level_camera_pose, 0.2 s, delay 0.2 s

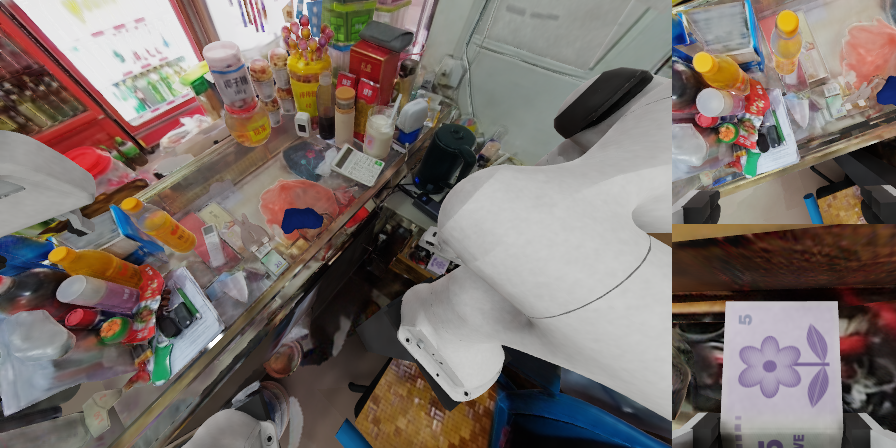R 425 830 305, 20 98 -2, -80 17 58, 63. L -355 239 103, 1 100 -1, 86 -1 51, 78. Camera 600, 0 88 48, 100 0 0
R606708326520598498420517558063 L411560276501600499586499551078

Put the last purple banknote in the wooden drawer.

R605716325518598502420514559061
